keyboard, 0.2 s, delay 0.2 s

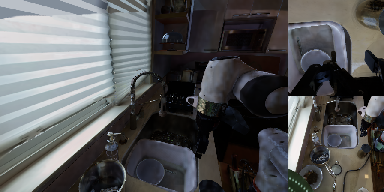R 212 374 378, -6 100 -1, -41 -4 -91, 55. Camera 836, 0 37 93, 100 0 0

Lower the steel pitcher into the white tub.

> s15 k1 q1 x10
